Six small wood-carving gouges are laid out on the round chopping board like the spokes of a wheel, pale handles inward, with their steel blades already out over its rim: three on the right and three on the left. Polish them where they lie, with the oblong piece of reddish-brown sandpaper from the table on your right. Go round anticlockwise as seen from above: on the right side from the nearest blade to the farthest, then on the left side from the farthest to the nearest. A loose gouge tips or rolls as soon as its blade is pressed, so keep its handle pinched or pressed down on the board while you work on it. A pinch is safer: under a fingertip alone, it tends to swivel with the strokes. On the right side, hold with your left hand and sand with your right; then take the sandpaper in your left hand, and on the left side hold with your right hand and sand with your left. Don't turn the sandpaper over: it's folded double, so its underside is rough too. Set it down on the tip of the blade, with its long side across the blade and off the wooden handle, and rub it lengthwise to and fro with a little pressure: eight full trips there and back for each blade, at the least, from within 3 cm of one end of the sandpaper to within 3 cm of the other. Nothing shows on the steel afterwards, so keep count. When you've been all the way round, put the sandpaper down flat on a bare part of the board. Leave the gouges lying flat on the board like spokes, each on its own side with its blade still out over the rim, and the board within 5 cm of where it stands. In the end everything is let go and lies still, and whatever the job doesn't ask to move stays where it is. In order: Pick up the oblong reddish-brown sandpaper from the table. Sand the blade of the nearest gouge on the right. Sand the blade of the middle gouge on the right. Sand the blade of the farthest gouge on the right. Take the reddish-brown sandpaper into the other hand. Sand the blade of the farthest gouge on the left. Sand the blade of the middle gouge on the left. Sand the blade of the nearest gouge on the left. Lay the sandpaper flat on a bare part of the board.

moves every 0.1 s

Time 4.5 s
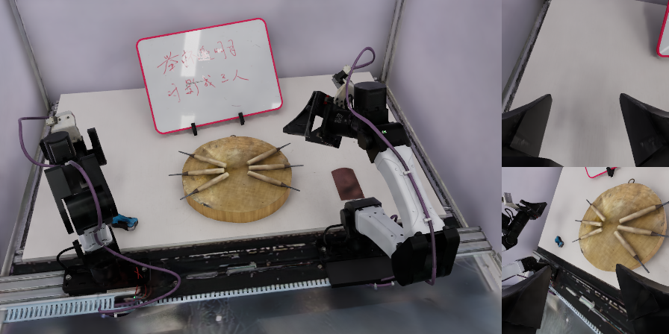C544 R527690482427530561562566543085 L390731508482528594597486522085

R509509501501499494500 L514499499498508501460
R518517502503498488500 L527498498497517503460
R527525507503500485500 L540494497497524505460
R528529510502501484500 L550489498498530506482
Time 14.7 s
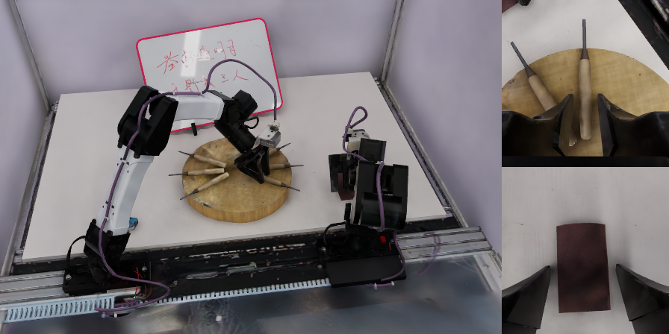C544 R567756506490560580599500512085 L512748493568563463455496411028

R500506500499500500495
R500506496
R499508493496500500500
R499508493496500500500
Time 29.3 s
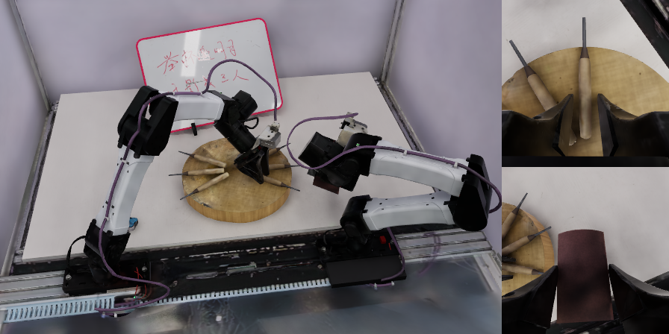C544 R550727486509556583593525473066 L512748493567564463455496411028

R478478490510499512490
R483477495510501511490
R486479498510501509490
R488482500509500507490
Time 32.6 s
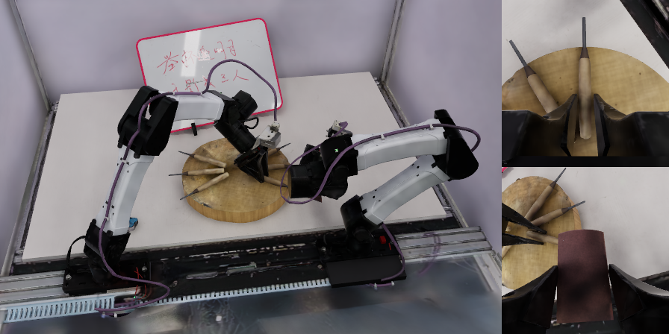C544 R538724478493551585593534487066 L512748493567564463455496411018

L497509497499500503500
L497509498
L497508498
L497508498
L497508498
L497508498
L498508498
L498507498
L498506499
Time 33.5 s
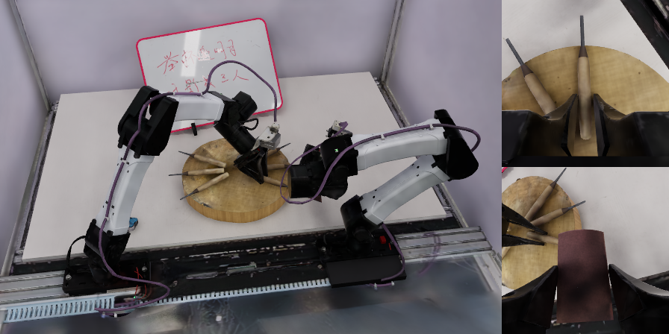C544 R537724478493551585593534487066 L512749493567564463455495411018

L498506499
L496510497499500504500
L495515496498500505500
L490526492497500509500
L486535488495500512500
L486536488495500513500
R499510500498501500490 L484540488495500514482
R498517501497502499490 L483544488495500515482
R497521501497502498490 L482546486495500516485
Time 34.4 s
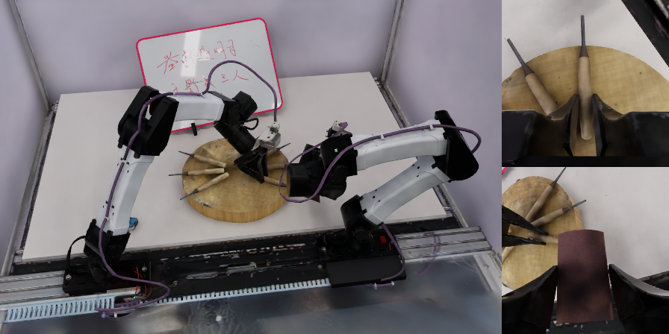C544 R537726479494552585592536485066 L512749493567564463455496411015

R498524501497502497490 L482546486494500516486
R498523501497501496490 L482546486494500515486
R499521501497501497490 L482546486494500515490
R499519500497500497490 L482545486494500515490
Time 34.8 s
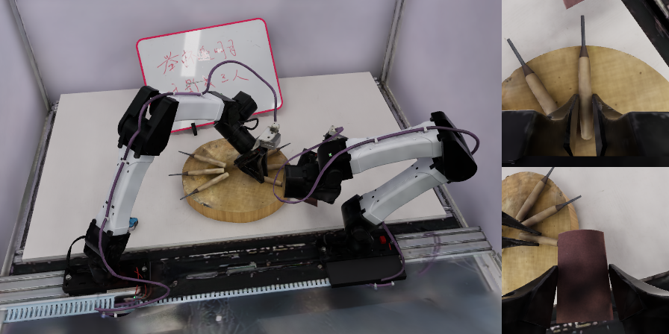C544 R536730480496554584592534482066 L512749493567564463455496411015

R500515499498499497490 L482545485494500515490
R501515500498499497490 L482546485494500515490
R502516500498500497490 L482546485494500515490
R502517501498500497490 L482546486494500515490
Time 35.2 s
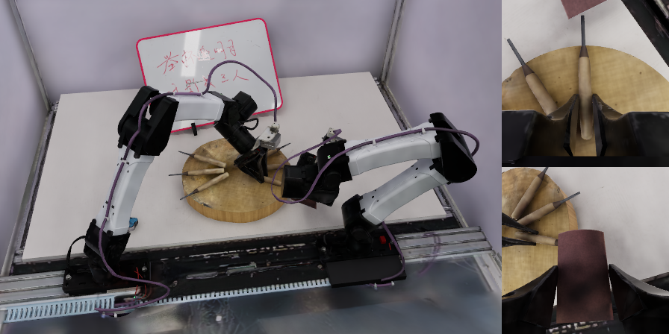C544 R536733480497555583592534481066 L512749493567564463455496411015

R502514500498500497490 L482546486494500515490
R502512500498500497490 L482546485494500515490
R502509499499500497490 L482546485494500515490
R503509499499499497490 L482546485494500515490
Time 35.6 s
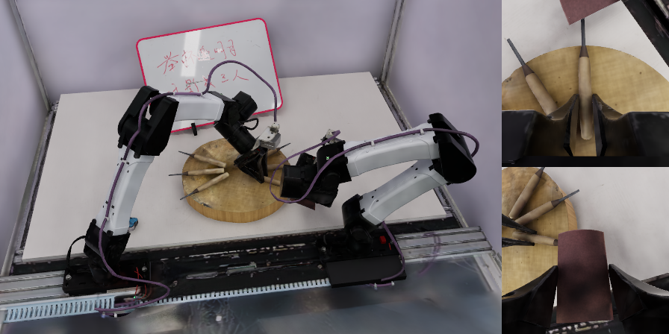C544 R535734480497556583592534481066 L512749493567564463455496411015

R504508499499499497490 L482546486494500515490
R504508499499499497490 L482546485494500515490
R504507499499500497490 L482546485494500515490
R502504499 L482546486494500515490
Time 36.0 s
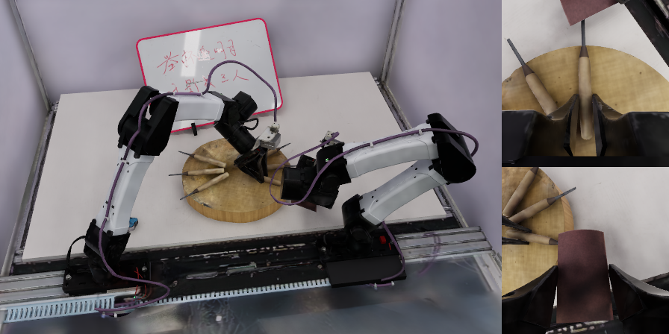C544 R536736480498556582593531481066 L512749493567564463455496411015

R501502500 L482546485494500515490
L482546485494500515490
L482546485494500515490
L482546485494500515490
L482546485494500515490
R493500506503501500490 L482546486494500515490
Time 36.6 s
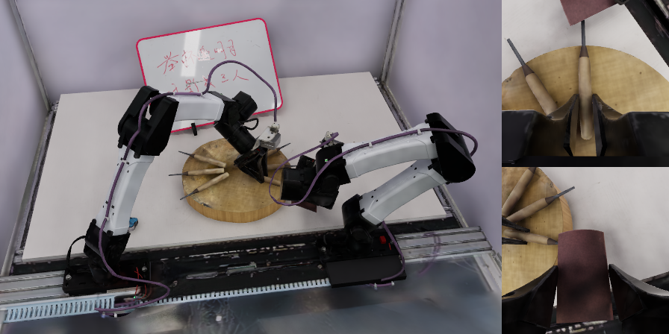C544 R536736480498557582593531481066 L512749493567564463455496411015

R487500512506502500490 L482546485494500515490
R486505507503501501490 L482546485494500515490
R487507501501500503490 L482546486494500515490
R491503497500499504490 L482546485494500515490
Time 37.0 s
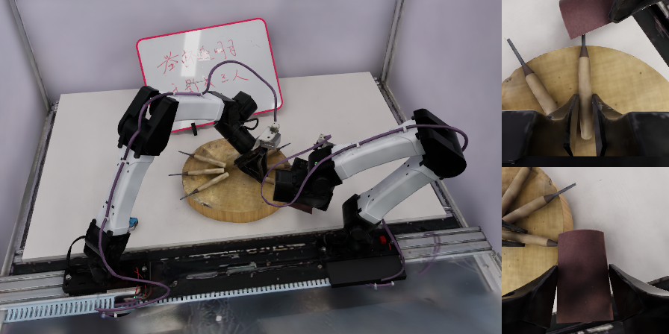C544 R534739481501557582594528479066 L512749493567564463455496411015

R493500496499499504490 L482546485494500515490
R496498501502500502490 L482546485494500515490
R497496506505500501490 L482546485494500515490
R499496520513500499490 L482546486494500515490
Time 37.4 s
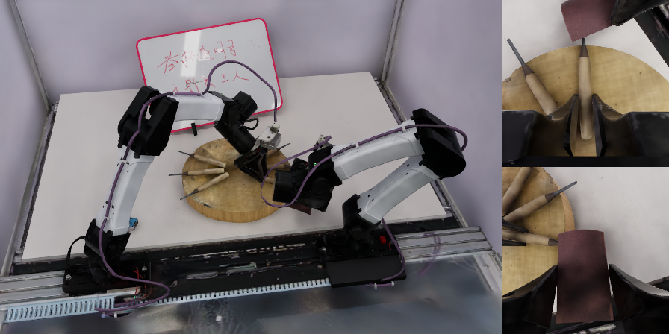C544 R533740481501556583593530479066 L512749493567564463455496411015

R500495533520499498490 L482546485494500515490
R503491545526500497490 L482546485494500515490
R501485550528500498490 L482546485494500515490
R495481539523499499490 L482546485494500515490
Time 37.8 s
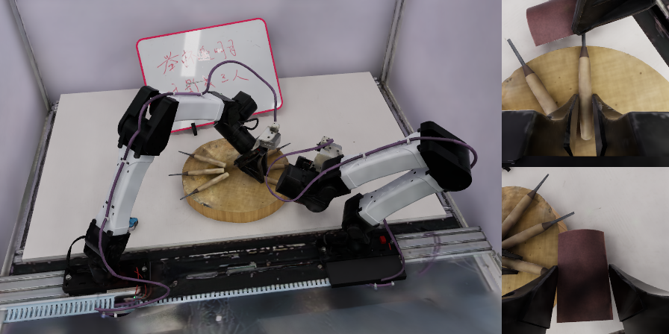C544 R537742492504540591594530482066 L512749493567564463455496411015

R491482530518498500490 L482546485494500516490
R488485523514497501490 L482546485494500516490
R492495504503498501490 L482545486495500516490
R496505486492498501490 L482546486495500516490
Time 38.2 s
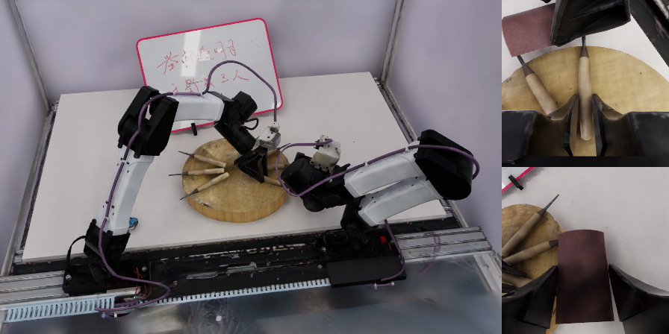C544 R536741497503532595594531487066 L512749493567564463455496411015

R496505482490498501490 L482546486495500516490
R499504470484500502490 L482546485494500516490
R502505460479503503490 L482546485494500516490
R502504464481502503490 L482546485495500516490
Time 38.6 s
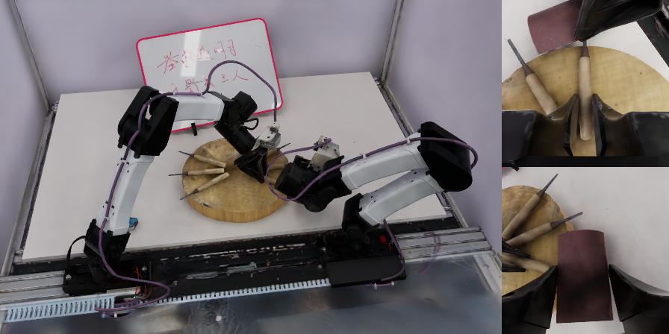C544 R534741489500543590594531485066 L512749493567564463455496411015

R500501463480503503490 L482546485494500516490
R498499461478502504490 L482546485494500516490
R494498463479500504490 L482546485494500516490
R495493483491500503490 L482546485494500516490
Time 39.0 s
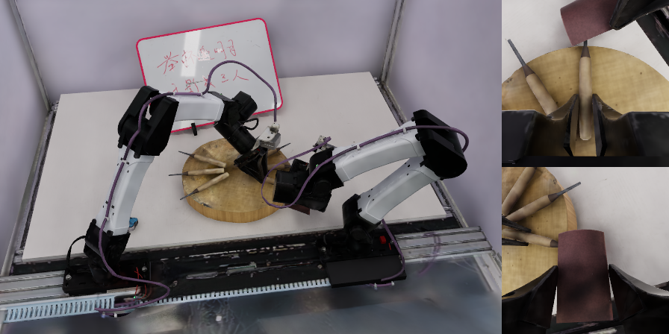C544 R532740481499556583593531480066 L512749493567564463455496411015

R501492503503502501490 L482546485494500516490
R502494521512501499490 L482546485494500516490
R502494533520500497490 L482546485494500516490
R504491546526501496490 L482546485494500516490
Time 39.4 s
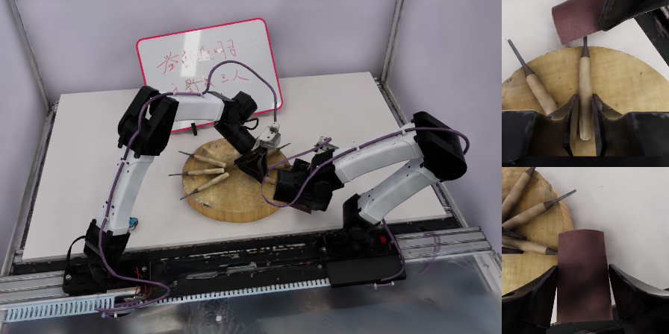C544 R535741485502550586594529480066 L512749493567564463455496411015

R501484550529500497490 L482546485494500516490
R496480540524499499490 L482546485494500516490
R492482530518498500490 L482546486495500516490
R489486523513497501490 L482546486495500516490
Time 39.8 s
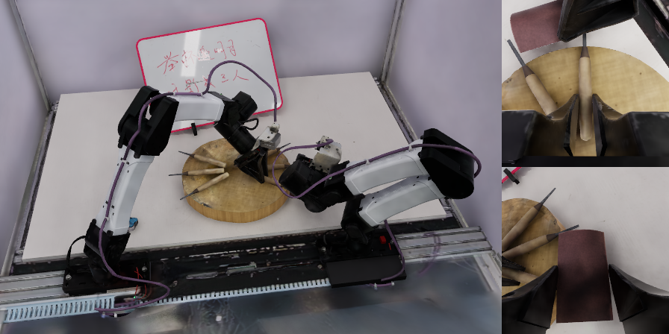C544 R537741495503534594594531486066 L512749493568564463455496411015

R492495504502498502490 L482546486495500516490
R495505485492498502490 L482546486495500516490
R494505481490497502490 L482546486495500516490
R497505470484499502490 L482546486495500516490
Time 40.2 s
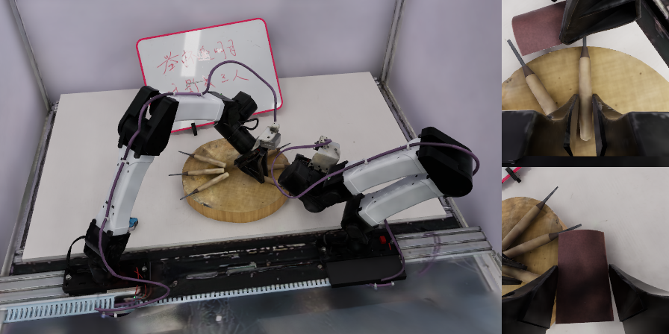C544 R536741494503536593594530486066 L512749493568564463455496411015

R501504461479503503490 L482546486495500516490
R501503465481503503490 L482546486495500516490
R499500463479503503490 L482545486495500516490
R498498461478502505490 L482546486494500516490
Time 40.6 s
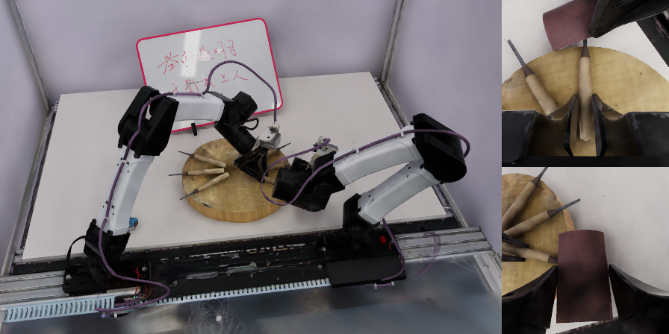C544 R534741486502550587594530481066 L512749493568564463455496411015

R495498463479500505490 L481546486494500516490
R496494482491500503490 L481546486494500516490
R500493503503502500490 L481546486494500516490
R501494521513501499490 L481546486494500516490
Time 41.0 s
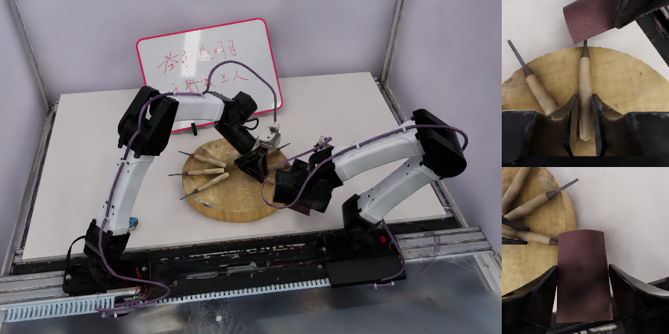C544 R533740481499557582593531479066 L512749493568564463455496411015

R501493534520500497490 L481546486494500516490
R504490546526501496490 L482545486494500516490
R502484550529500497490 L481545486494500516490
R496480540524499498490 L481545486494500516490
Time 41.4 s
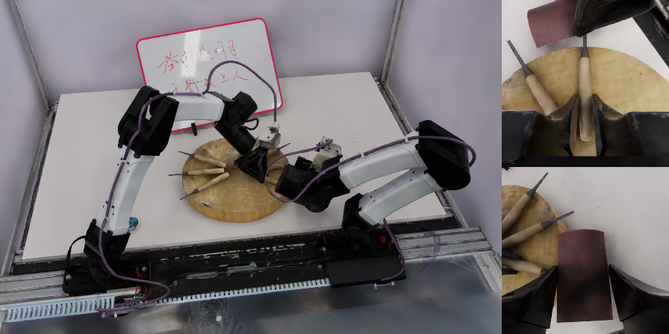C544 R537742492505541591594530482066 L512749493568564463455496411015

R491482531519498500490 L481546486495500516490
R489485523513497501490 L481546486495500516490
R492496504502497502490 L481546486495500516490
R495505485492497502490 L481546486495500516490
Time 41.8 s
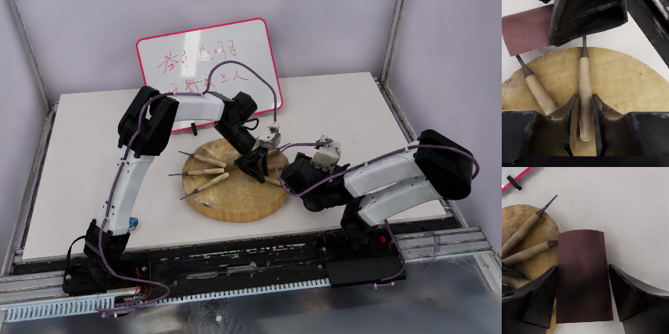C544 R537741497504532595594530486066 L512749493568564463455496411015

R494506481490497501490 L481546486495500516490
R497505470484500502490 L481546486495500516490
R501504461479503503490 L481546486495500516490
R501503465481503503490 L481546486495500516490
